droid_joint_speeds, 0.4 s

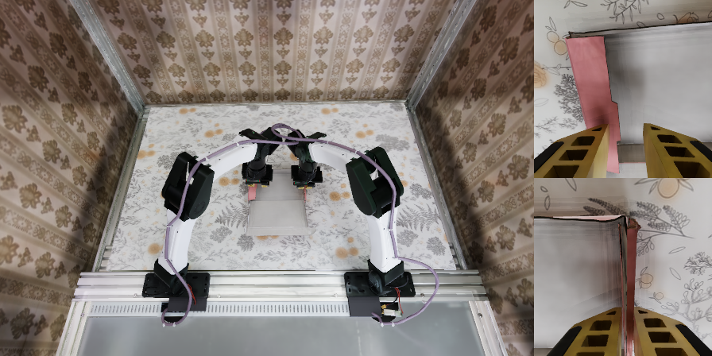R joints 31 120 85 -55 -1 30, 334 -103 22, 0 1 -100, 0 -100 -1, 5. L joints -37 123 96 -63 -1 -34, 331 60 48, 2 1 -100, -5 -100 -2, 22. Camera -169 0 946, 50 3 -86, 0 -100 -3

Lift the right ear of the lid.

[0.00, 0.00, 0.00, 0.00, 0.00, 0.00, 0.99, 0.00, -0.01, -0.02, 0.02, 0.01, -0.01, 0.76]
